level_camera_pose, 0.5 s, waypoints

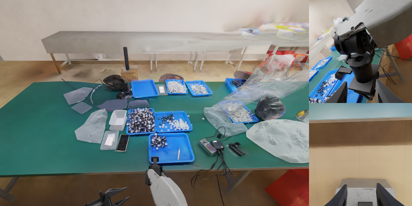R 14 838 350, 0 95 30, 100 0 0, 34. L -110 656 214, 90 -1 44, 38 50 -78, 33. Base. Camera 965, 1 62 78, 100 -1 0
R504709337500595530600500500034 L472664304590499544538550422033 B500500500

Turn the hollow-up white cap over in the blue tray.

R504710337500595530600500500035 B524497500
